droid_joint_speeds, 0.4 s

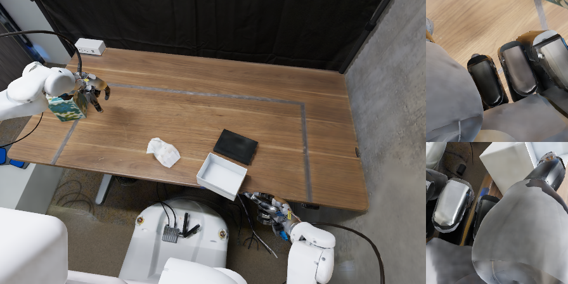R joints -96 -14 39 -135 4 -57 41, 292 -307 69, 27 92 -28, -34 36 87, 92, tips -32 -118 241, -30 -226 239, -3 -143 149, 20 -139 146, 38 -146 136. L joints 7 75 62 -122 27 34 -46, 549 316 151, -12 11 -99, 98 17 -10, 58, tips -26 129 243, -27 198 243, -4 148 150, 15 150 144, 34 154 132. Camera 31 -214 876, 50 8 -87, 16 -99 0

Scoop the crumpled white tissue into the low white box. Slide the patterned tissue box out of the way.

[0.06, 0.10, 0.04, 0.02, 0.09, -0.28, 0.02, 0.00, 0.000, 0.000, 0.000, 0.000, 0.000, 0.000, 0.000, 0.000, 0.000, 0.000, 0.000, 0.000, 0.000, 0.000, 0.000, 0.02, 0.16, -0.04, 0.10, -0.03, -0.13, 0.06, 0.37, 0.000, 0.000, 0.000, 0.000, 0.000, 0.000, 0.000, 0.000, 0.000, 0.000, 0.000, 0.000, 0.000, 0.000, 0.000]
